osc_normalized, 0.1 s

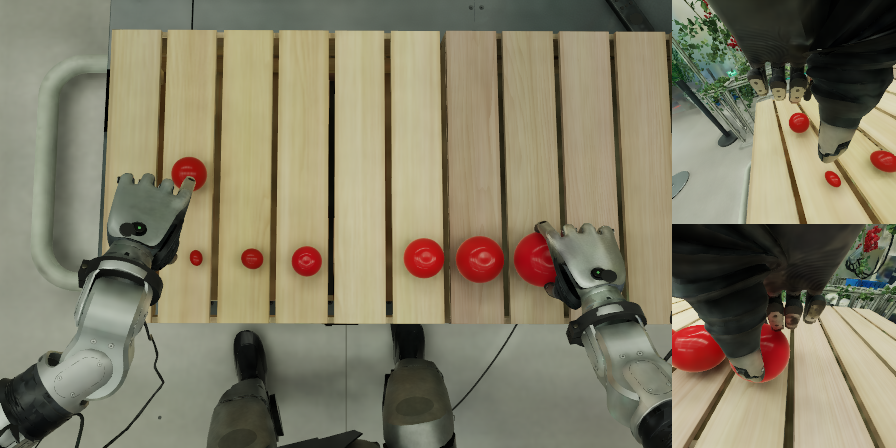R 196 -325 322, -2 1 -100, -100 2 2, 57, tips -12 -71 136, -13 -147 138, 3 -89 86, 15 -87 85, 32 -94 83. L 298 105 371, -1 0 -100, 94 -33 -1, 72, tips -6 60 136, -8 152 133, 9 88 86, 22 90 84, 38 96 78. Camera 183 -59 1105, 12 -2 -99, -14 -99 1

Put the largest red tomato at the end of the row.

[0.003, 0.002, 0.014, 0.000, 0.000, 0.000, -0.99, -0.028, 0.075, -0.007, -0.028, -0.103, -0.049, 0.000, 0.000, 0.000, 0.000, 0.000, 0.000, 0.000, 0.000, 0.000, 0.060, -0.017, -0.020, 0.003, -0.004, 0.001, -0.29, 0.006, 0.019, -0.001, 0.009, -0.030, 0.008, 0.000, 0.000, 0.000, 0.000, 0.000, 0.000, 0.000, 0.000, 0.000]
